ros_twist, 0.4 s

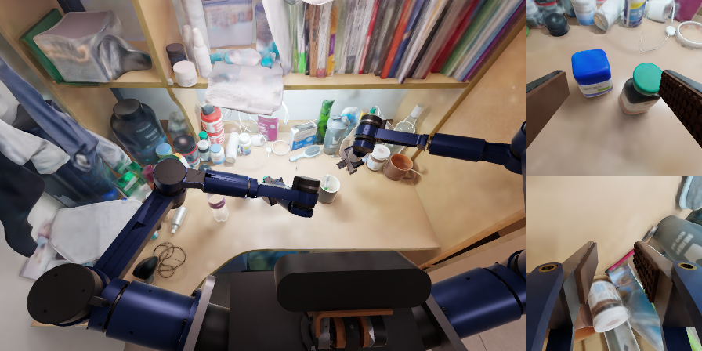R 562 -295 125, 43 -19 -88, 86 40 33, 33. L 458 79 155, 68 33 -65, 43 -90 0, 74. Camera -56 91 985, 56 -2 -83, -4 -100 0

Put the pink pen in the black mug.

right_twist: {linear: {x: 0.118, y: -0.115, z: -0.067}, angular: {x: 0.88, y: 0.29, z: -1.39}}
right_gripper: {position: 0.034}
left_twist: {linear: {x: -0.031, y: 0.105, z: 0.063}, angular: {x: 0.00, y: 0.00, z: 0.00}}
left_gripper: {position: 0.075}
